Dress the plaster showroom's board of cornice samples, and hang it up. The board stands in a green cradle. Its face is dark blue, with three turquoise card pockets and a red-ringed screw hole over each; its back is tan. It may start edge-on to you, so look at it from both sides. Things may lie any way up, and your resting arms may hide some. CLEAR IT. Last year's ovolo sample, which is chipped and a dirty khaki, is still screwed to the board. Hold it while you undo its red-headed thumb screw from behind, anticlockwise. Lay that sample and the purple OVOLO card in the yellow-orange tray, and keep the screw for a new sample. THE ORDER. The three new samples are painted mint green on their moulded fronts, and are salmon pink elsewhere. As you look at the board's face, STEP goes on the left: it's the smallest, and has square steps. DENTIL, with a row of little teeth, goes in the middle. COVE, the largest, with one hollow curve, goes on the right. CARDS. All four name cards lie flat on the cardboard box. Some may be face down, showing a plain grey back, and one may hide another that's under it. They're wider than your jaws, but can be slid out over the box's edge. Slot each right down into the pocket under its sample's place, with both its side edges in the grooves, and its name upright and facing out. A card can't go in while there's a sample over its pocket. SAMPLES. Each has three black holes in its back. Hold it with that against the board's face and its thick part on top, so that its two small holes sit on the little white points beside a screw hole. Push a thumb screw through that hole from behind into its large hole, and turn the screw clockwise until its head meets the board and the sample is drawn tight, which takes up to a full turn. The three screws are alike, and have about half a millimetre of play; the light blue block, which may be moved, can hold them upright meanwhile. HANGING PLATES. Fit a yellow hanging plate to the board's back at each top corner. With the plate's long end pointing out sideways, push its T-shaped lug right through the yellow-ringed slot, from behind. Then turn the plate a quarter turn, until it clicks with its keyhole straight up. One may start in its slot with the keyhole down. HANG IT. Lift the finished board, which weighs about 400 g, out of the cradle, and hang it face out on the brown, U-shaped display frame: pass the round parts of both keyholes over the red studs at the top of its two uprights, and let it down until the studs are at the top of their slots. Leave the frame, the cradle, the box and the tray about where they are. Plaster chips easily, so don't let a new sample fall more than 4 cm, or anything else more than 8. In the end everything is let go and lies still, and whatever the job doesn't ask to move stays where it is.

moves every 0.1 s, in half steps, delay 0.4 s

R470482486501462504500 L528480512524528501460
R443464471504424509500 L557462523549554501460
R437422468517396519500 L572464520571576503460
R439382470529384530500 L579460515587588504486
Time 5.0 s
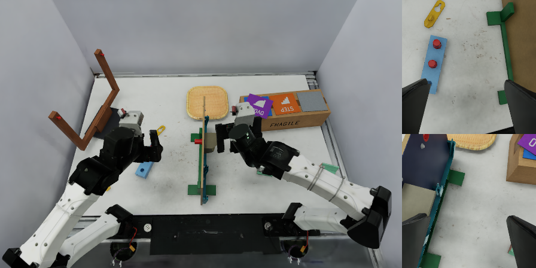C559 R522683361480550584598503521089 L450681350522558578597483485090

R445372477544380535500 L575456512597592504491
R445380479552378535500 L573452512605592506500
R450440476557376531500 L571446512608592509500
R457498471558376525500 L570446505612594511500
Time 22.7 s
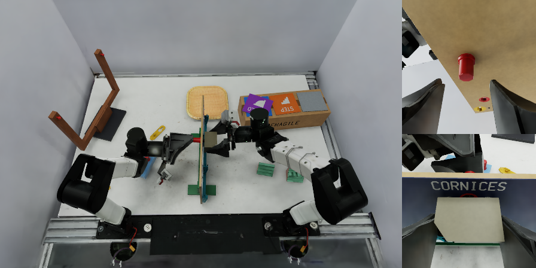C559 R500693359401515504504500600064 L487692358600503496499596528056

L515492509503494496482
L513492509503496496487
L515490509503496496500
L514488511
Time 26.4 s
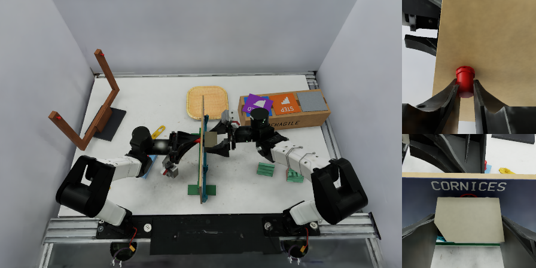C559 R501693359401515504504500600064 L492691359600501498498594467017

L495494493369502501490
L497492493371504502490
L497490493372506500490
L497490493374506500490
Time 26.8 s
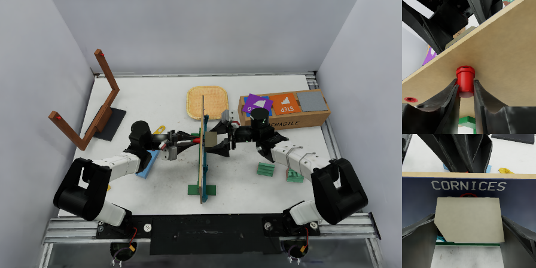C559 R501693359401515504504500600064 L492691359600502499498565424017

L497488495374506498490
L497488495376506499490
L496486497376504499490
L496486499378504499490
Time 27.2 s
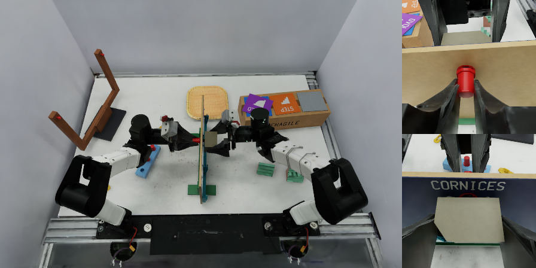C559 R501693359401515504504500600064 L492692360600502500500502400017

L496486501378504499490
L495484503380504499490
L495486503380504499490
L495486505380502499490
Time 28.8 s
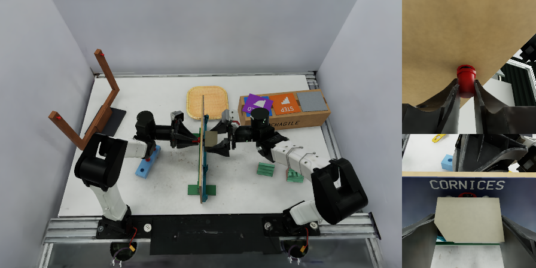C559 R501693360401515505505500600064 L492693360600503496505408540017

R499502496 L493500503
R499500496 L496500501
R499500496
hold
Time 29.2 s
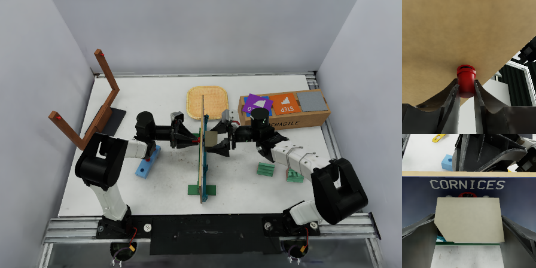C559 R501693360401515505505500600064 L492693360600503496504409542017

hold
hold
hold
L494500499
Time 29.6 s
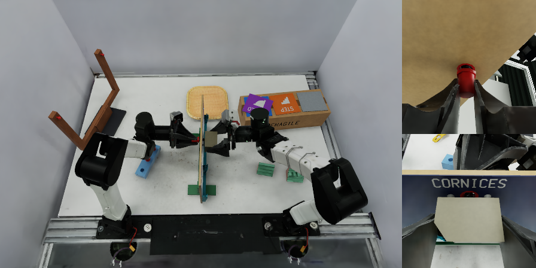C559 R501693359401515505505500600064 L491693360600502497504409541017

L488500498
L488500498500502500490
L486500499
R501492506 L484500497
R503484517510504502490 L489502494
R503482517510506502490 L491502492
R503482517510506502490 L496502489496504501490
R501482516507506503490 L498504487496506501490
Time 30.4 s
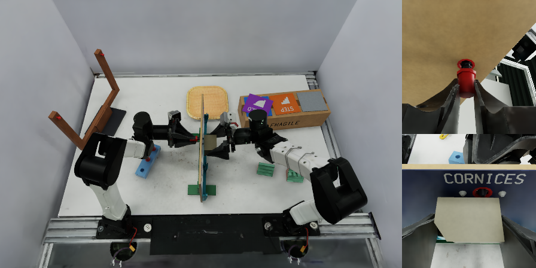C559 R500695357401517502502504600064 L489693361600502498503408540017

R501482515507504503490 L499504485496506501490
R501482515507504503490 L501502486496506501490
R500484512508504502490 L500502488496506501490
R500486510506504501490 L500502490
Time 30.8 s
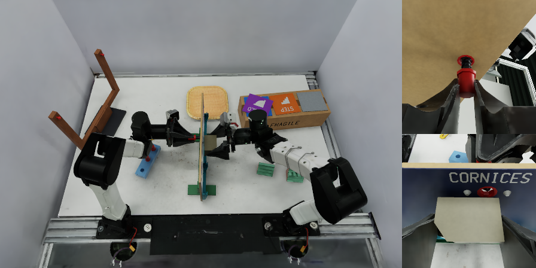C559 R500695357401517501502504600064 L488692362600502499502408539017

R498486508 L500502490
R499486506 L500502490
R499488504 L500502492
R499492504 L501500496
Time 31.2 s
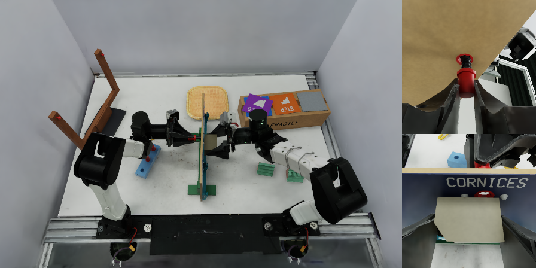C559 R500695357401516502503503600064 L488692362600502499502408540017

R500496502
hold
hold
hold
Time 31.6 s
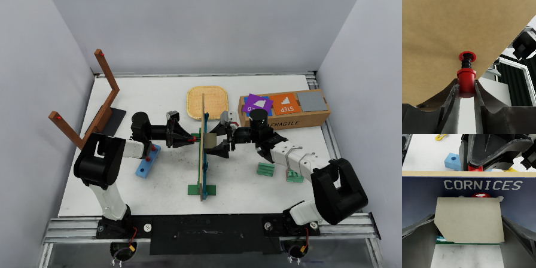C559 R500694358401516504504501600064 L488693361600502497503409541017

R511502496500498500490 L490500498
R524504492498496500490 L480500496502502500490
R532502494 L473516505493496505490
R534504490496496499490 L468532518484488507490
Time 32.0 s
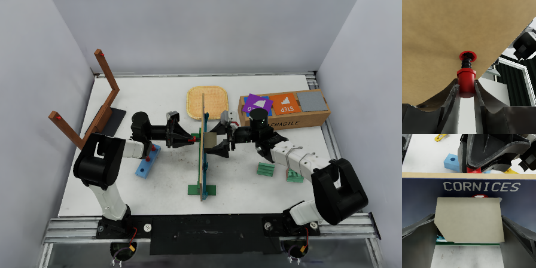C559 R500693358401516504504501600064 L488693361600502497503409542017

R521510484494494499490 L472542550478470520490
R510514480492494498490 L479546577474454530490
R503518476490492498490 L473550607473440548490
R503520476490492498490 L463548629474430562490
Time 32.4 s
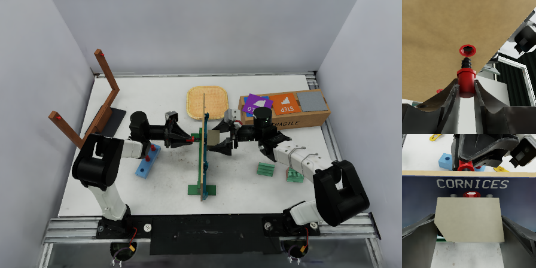C559 R504692361401515507506498600064 L486693361600503497504410543017

R503520476488492498490 L438560612472432580490
R503520476488492498490 L415574581466438593490
R502518480490494498490 L392578524458452604490
R503516484492496498490 L373572482455466609490
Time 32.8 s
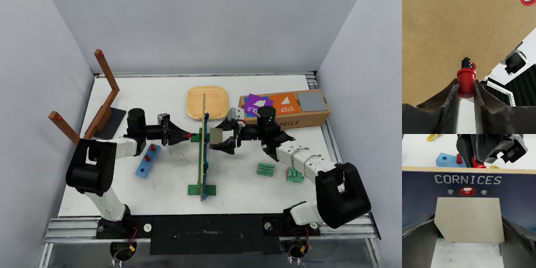C559 R505691361401515508507496600064 L482697370597516515505417555017

R502514488494498499490 L360554432451482609490
R502514492 L353534398449494606490
R501512494 L354512372448504600490
R500506498 L359494357448512592490
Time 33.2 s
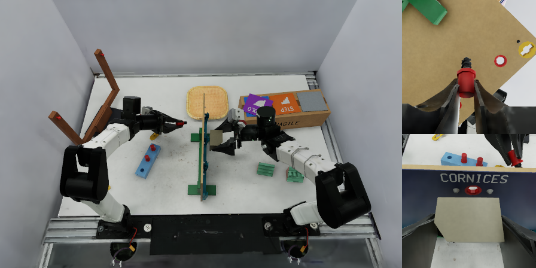C559 R505691360401515505505498600064 L472701383576554537518429568017

L367480364454516581490
L374470380461518574490
L393498410474516560490
L411528434484514550490
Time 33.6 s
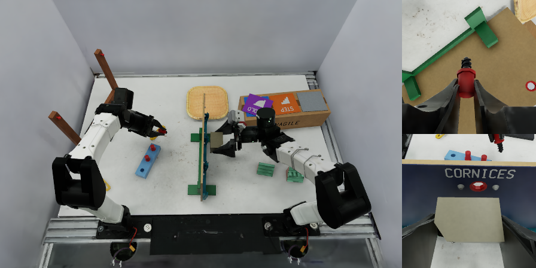C559 R506693358401515504504500600064 L454702373540588527540457581017

L437586447485510536490
L456634451481506525490
L471640460479504516490
L478620477484504511490
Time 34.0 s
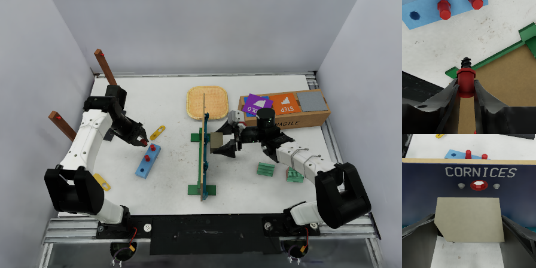C559 R506693358401516504504500600064 L439698359513598513554482582017

L484572501494504509490
L484542509498502508490
L486524511498502508490
L487518506498502508490
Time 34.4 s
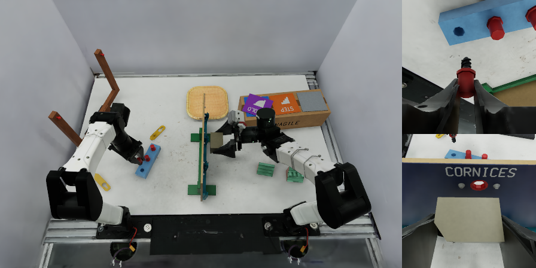C559 R506693358401516504504500600064 L434715348503600500558498582017

L485518501495502507490
L486518497495502507490
L489516496493502507490
L491510496495500505490
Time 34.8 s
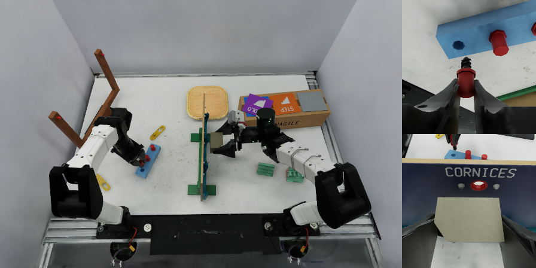C559 R506693358401515504504500600064 L434720349503600502558497581017

L494504499
hold
hold
hold
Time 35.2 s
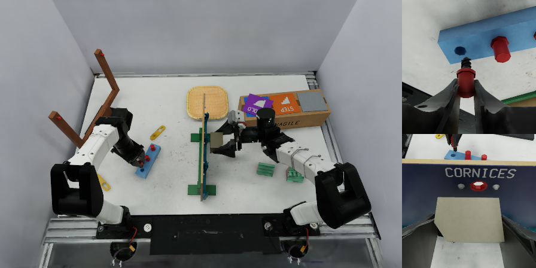C559 R506693358401515504504500600064 L433721349500600500559500581017

hold
L501504496502500498490
L501510494504500499490
L502514490
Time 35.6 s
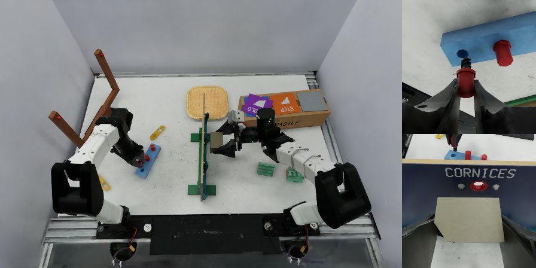C559 R506693358401515504504500600064 L432722349499600500559501581017

L503512494504500499490
L502508498504500499490
L504500503
L504498503
L503496505
L504496503
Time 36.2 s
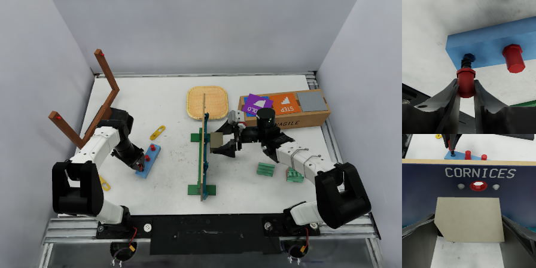C559 R506693358401515504504500600064 L432725347499600497558503581017

L504494503
L504496503
L504494503
L504494503
